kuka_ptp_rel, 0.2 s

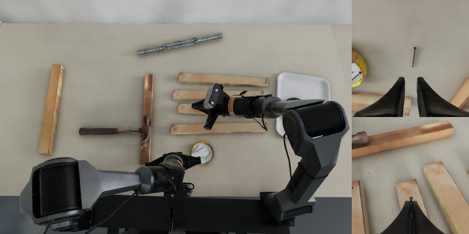R joints 12 114 -44 -78 -48 31, 330 -73 58, 26 78 -57, 94 -33 -3, 0. L joints -78 103 -50 36 40 69, 149 9 48, 38 -2 -93, -9 99 -5, 14. Camera 1 4 851, 34 -1 -94, -2 -100 0

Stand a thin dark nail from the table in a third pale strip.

R: GRIP(0.0)
L: PTP_REL {A1 -0.77, A2 1.12, A3 -0.29, A4 -0.20, A5 0.44, A6 0.78}
L: GRIP(13.9)
